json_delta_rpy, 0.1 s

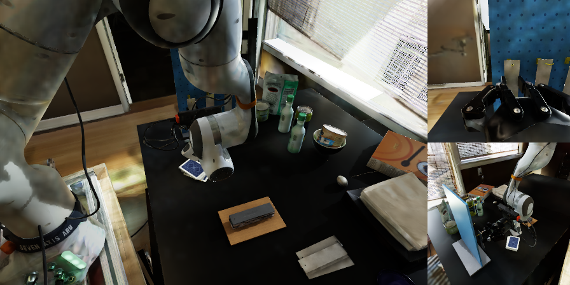R 465 292 147, 23 97 0, 97 -23 0, 31. Camera 160 -400 626, 37 66 -65, 86 -51 -2

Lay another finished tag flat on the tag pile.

{"arm": {"position": {"x": -0.7, "y": -1.6, "z": 1.0}, "grip": 0.30}}
